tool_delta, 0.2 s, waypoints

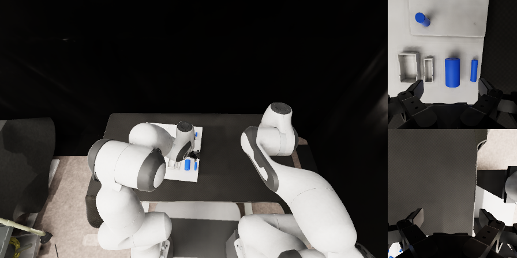R 293 894 474, -1 100 -3, -1 -3 -100, 85. L -40 1112 566, 0 100 1, 100 0 -5, 85. Camera 1202, 0 82 57, 100 0 0

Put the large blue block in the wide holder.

L502502512500500500500
